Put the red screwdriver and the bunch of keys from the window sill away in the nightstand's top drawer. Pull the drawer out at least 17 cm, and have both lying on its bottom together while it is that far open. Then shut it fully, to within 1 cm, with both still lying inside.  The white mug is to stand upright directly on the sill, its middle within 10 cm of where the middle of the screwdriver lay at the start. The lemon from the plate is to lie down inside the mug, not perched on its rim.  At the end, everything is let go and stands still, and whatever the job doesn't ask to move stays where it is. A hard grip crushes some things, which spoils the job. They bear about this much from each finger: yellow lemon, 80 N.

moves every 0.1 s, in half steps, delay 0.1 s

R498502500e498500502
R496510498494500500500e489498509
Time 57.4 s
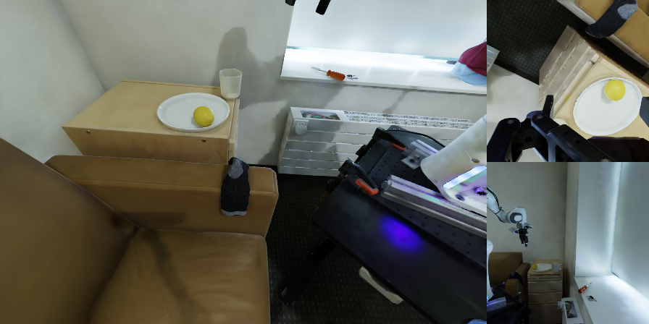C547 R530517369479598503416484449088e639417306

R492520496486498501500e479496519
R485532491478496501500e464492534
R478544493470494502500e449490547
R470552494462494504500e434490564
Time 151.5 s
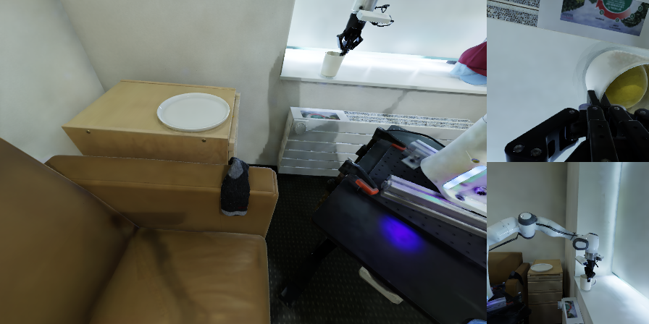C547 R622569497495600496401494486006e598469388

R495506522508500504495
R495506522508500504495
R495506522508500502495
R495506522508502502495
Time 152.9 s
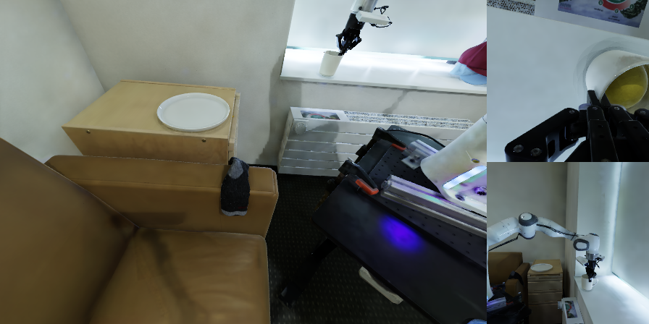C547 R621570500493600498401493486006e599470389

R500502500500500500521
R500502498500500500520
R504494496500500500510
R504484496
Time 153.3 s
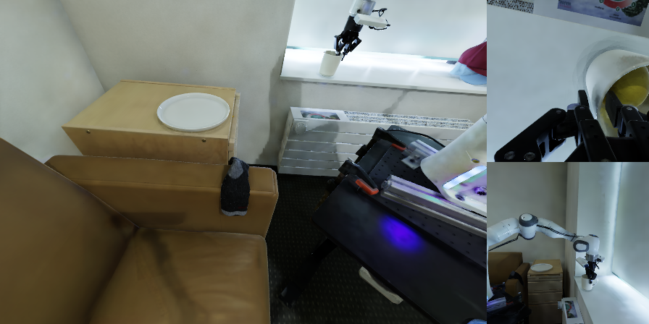C547 R620572500493600499401493486027e599470389

R502482496
R502482494
R500484494
R498488492
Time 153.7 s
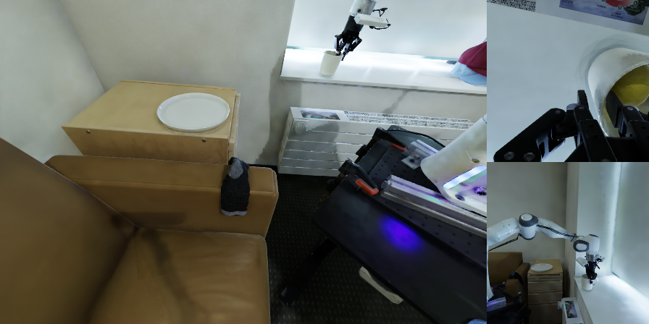C547 R621571501493600500401494486027e599470389

R497492490
R499496488
R499500488
R503474488
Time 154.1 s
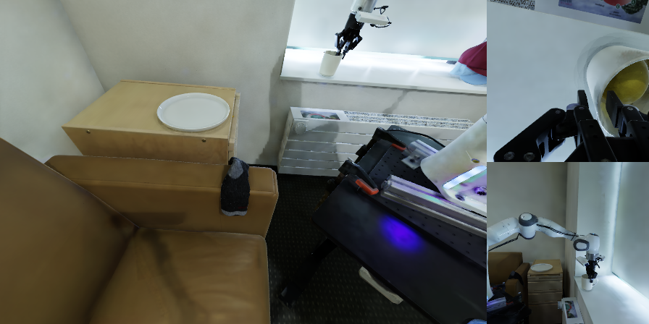C547 R621570501493600500401493486027e599469389

R504444492
R500418494
R494402494
R475390490
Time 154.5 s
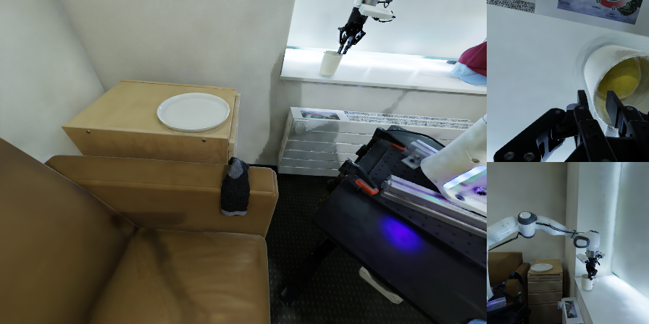C547 R621560501491600500401491486027e600465387

R457382487
R463416488
R476452493
R494488496498502494500
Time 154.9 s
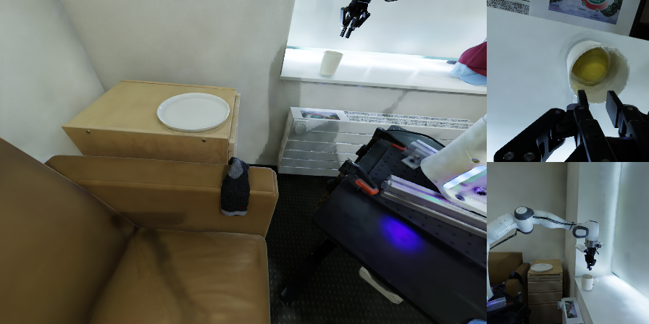C547 R615545499490600500402490485027e599459384

R506506496496502494500
R508510496496502494500
R508508500498500494500
R506508502500500494500
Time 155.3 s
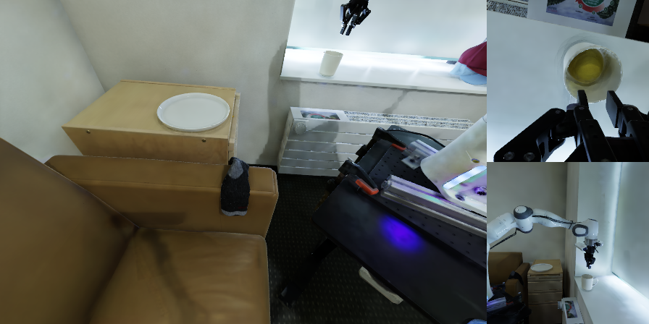C547 R615545499491600499401491486027e599458383

R502506504
R500506506
R500504506
R500502508
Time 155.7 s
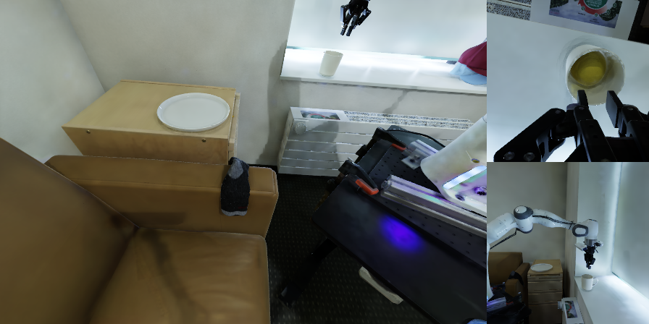C547 R615546498492600498401492486027e599458383

R502500508
R502498508
R502498506
hold
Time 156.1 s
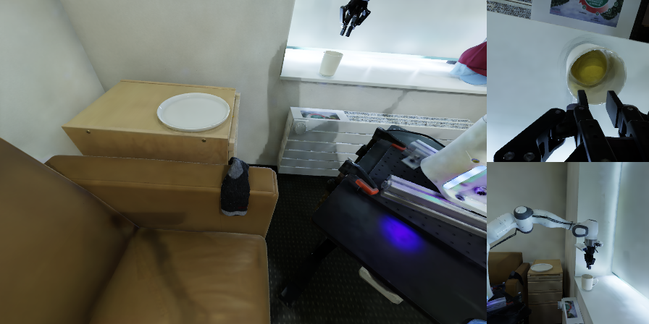C547 R616546499493600499401493486027e598459383

hold
hold
hold
hold
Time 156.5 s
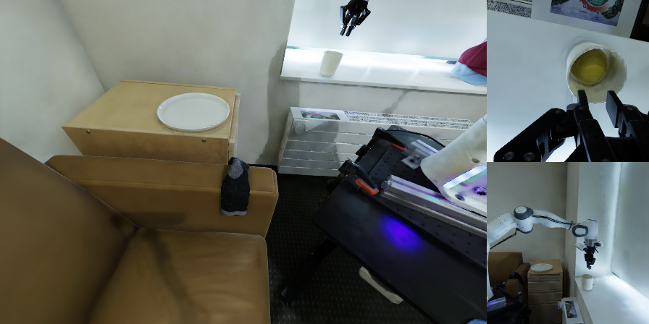C547 R615546499493600499401493486027e598459383

hold
hold
hold
hold
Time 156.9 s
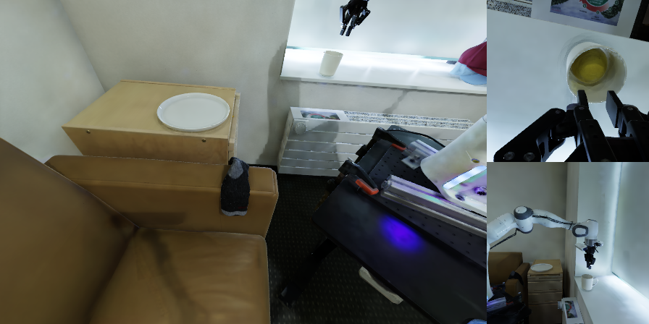C547 R615546499493600499401493486027e598459383

hold
hold
hold
hold
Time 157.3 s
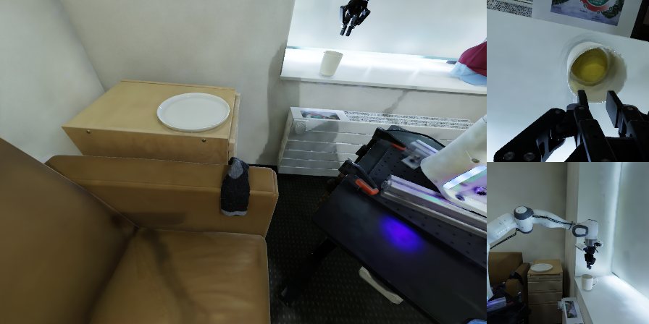C547 R616546499493600499401493486027e598459383

done
